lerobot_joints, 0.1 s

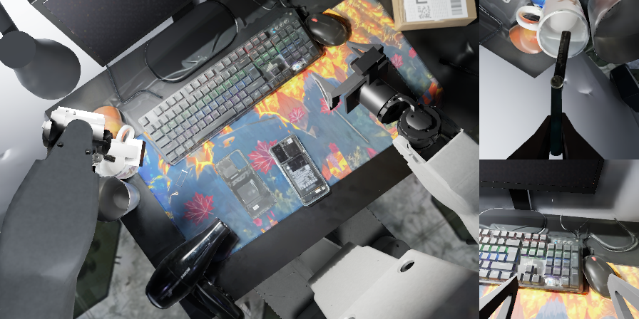R joints 31 -4 -4 125 -3 -27 -1, 445 -260 155, 92 -3 -39, -1 -100 4, 89. L joints 74 46 -91 -98 -36 7 82, 631 207 233, 30 26 -92, -65 76 0, 10. Camera 387 44 904, 5 -5 -100, -67 -74 0
{"right_j1.pos": 31.1, "right_j2.pos": -4.2, "right_j3.pos": -3.9, "right_j4.pos": 124.9, "right_j5.pos": -3.4, "right_j6.pos": -27.3, "right_j7.pos": -0.6, "right_grip.pos": 99, "left_j1.pos": 74.4, "left_j2.pos": 46.1, "left_j3.pos": -90.5, "left_j4.pos": -98.0, "left_j5.pos": -35.9, "left_j6.pos": 6.7, "left_j7.pos": 81.8, "left_grip.pos": 11}

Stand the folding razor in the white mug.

{"right_j1.pos": 31.1, "right_j2.pos": -4.2, "right_j3.pos": -3.9, "right_j4.pos": 124.9, "right_j5.pos": -3.4, "right_j6.pos": -27.3, "right_j7.pos": -0.6, "right_grip.pos": 99, "left_j1.pos": 74.2, "left_j2.pos": 46.2, "left_j3.pos": -90.6, "left_j4.pos": -98.0, "left_j5.pos": -36.0, "left_j6.pos": 6.9, "left_j7.pos": 81.4, "left_grip.pos": 0}
